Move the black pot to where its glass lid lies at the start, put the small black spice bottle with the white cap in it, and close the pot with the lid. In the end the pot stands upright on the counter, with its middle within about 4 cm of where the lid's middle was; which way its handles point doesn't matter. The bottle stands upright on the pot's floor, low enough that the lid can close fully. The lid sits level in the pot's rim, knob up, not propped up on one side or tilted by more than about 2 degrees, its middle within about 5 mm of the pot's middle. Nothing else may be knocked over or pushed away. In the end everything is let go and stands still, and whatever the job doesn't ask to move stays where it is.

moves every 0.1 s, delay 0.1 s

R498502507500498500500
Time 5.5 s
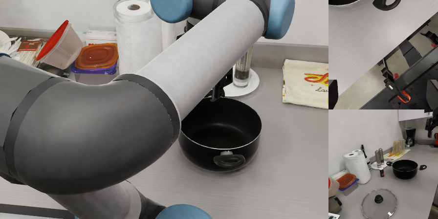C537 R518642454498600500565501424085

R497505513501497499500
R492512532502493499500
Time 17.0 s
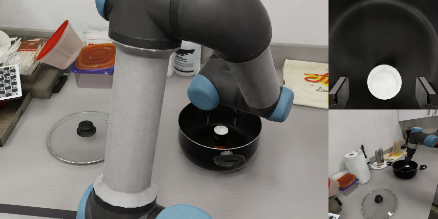C537 R538701504503597523599500487065

R448473511496500500500
R432489513494500500500
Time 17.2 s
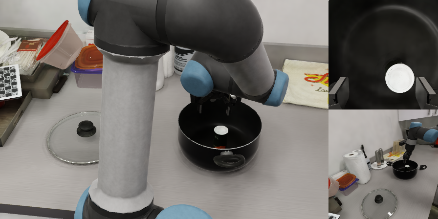C537 R531694505503598522599500487065

R427494514495500500500
R423498515495500500500
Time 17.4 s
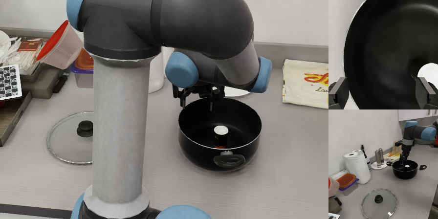C537 R518693508502598518599500487065

R423499515495500501500
R423500514495500501500
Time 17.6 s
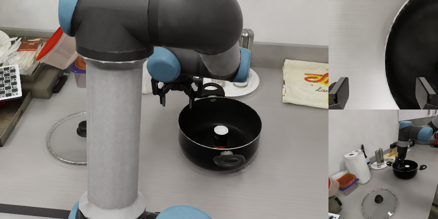C537 R508693510502599516599500487065

R423500514495500501500
R423500514495500500500
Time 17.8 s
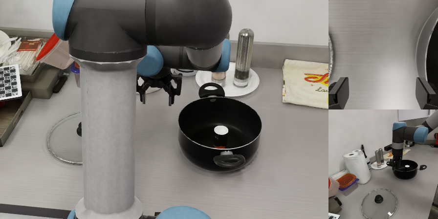C537 R494692512501599513599500487065

R423500514494500500500
R430501512495500501500
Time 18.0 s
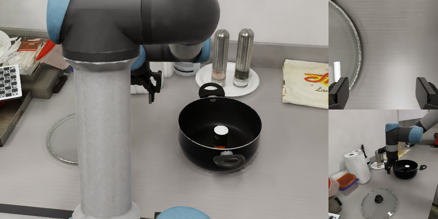C537 R477692515501600508599500487065

R437501511496500501500
R439505511496500501500
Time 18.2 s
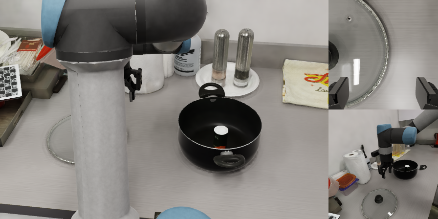C537 R464693518501600505599500487065

R436510511495500500500
R447519509496500500500
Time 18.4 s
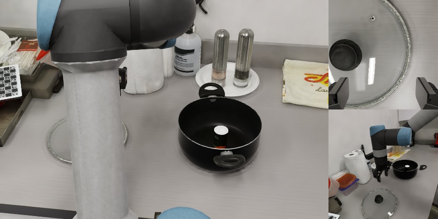C537 R457693519500600504599500487065

R459525507
R478523504
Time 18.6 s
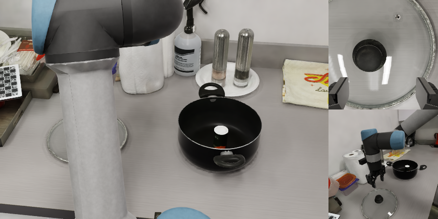C537 R446696521500600500599500487065

R487518503
R496509501
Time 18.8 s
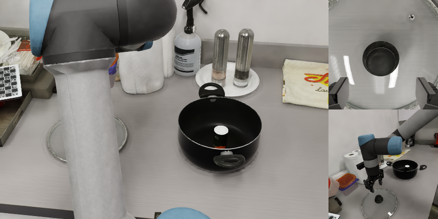C537 R441701522500600500599500487065

R497505500
hold
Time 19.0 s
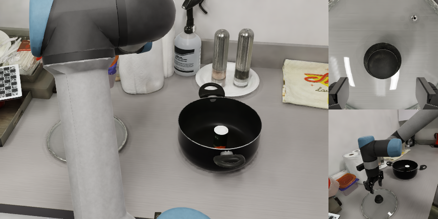C537 R440703522500600500599500487065

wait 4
R500507499
R501514498
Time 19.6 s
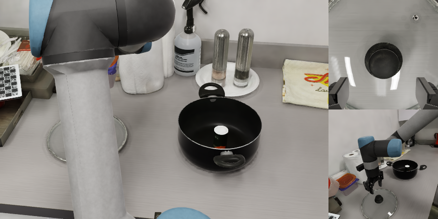C537 R440703522500600500599500487065

R501528497
R501537497
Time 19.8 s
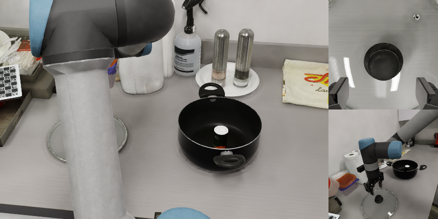C537 R440706522500600500599500487065

R501539498
R501535499
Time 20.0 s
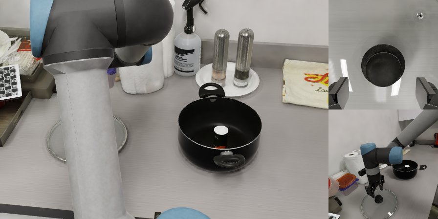C537 R440713521500600500599500487065

R501526499
R501522499
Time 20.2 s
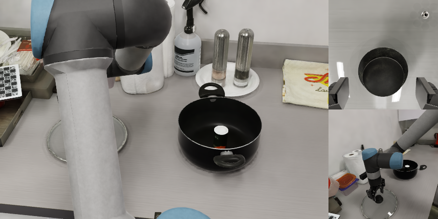C537 R440719521500600500599500487065

R501510499500500500460
R500503500500500500460
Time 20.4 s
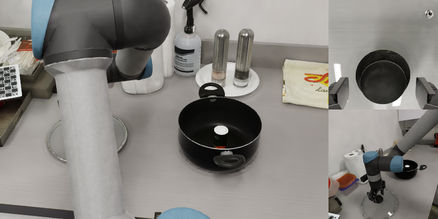C537 R440721521500600500599500487065

R500496500500500500460
R500495500500500500460
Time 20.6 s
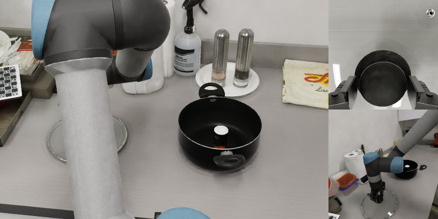C537 R440723521500600500599500487046

R501495501500500500460
R500495501500500500460
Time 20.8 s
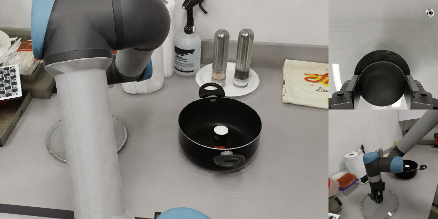C537 R440723521500600500599500487042

R500495502500500500460
R500495502
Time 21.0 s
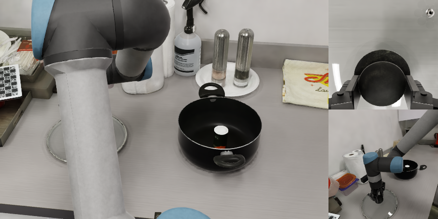C537 R440723521501600499599499487042

R500495503
R500496502
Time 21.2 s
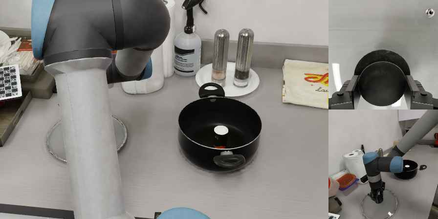C537 R440722521501600499599499487042

R501497502
R501498501
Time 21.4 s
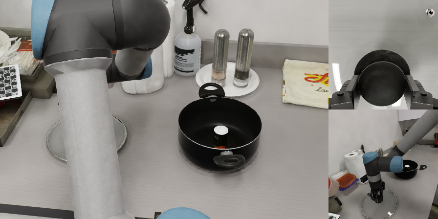C537 R440722521500600499599499487042

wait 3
R501493500
R502487500
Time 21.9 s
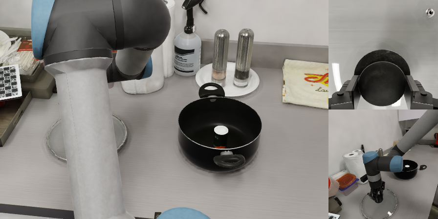C537 R440721521500600499599499487042

R504469500
R505457500
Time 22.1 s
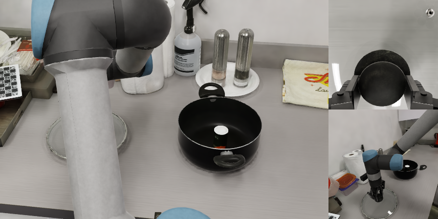C537 R440719521500600499599499487042

R510442500
R514438499
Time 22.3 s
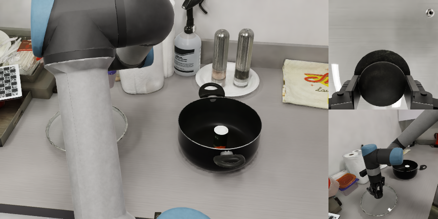C537 R441710521501600499599499487042

R523441499
R529448498
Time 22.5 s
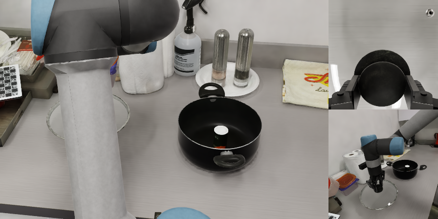C537 R444699520500600499599499487042

R539460497
R544466495
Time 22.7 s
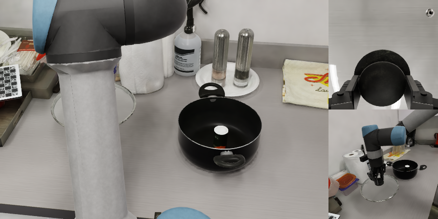C537 R450690520500600500599500487042

R554478494
R560484493
